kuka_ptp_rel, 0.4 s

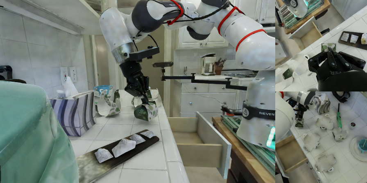R joints -70 51 87 -118 -41 92 71, 457 49 304, -38 1 -93, 51 83 -20, 3. Camera 428 550 450, 11 -97 -21, -99 -11 -2

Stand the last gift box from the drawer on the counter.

PTP_REL {A1 0.73, A2 0.16, A3 -0.92, A4 -0.04, A5 -0.36, A6 0.45, A7 0.17}
GRIP(0.1)
